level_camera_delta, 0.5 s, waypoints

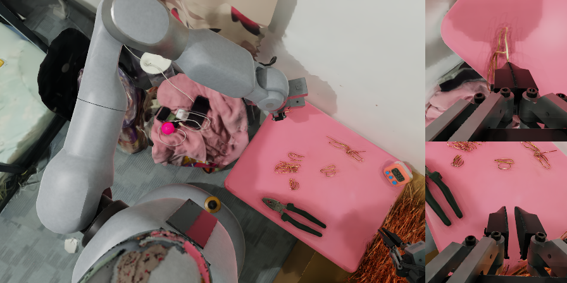R 447 879 -88, -28 71 64, 92 0 40, 11. L 219 1011 272, 31 95 4, 14 0 -99, 1. Camera 1669, 0 98 17, 100 0 0

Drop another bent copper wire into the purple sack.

R500500500500500500501 L500458500500500500499
